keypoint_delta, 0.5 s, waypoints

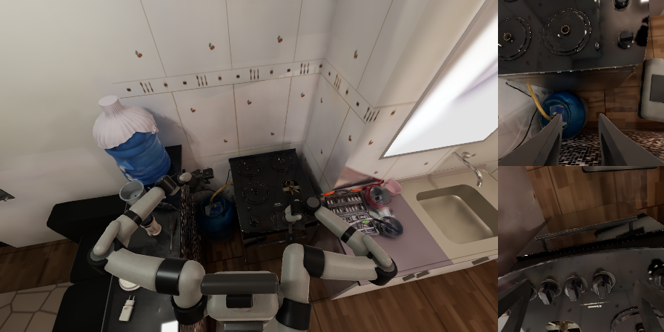R 160 985 420, 5 100 1, -100 5 4, 89. L -218 857 579, 54 81 24, 16 19 -97, 30. Camera 1159, -2 77 63, 100 3 0

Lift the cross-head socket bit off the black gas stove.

R497500499500500500500500500 L513502499507497490507497500
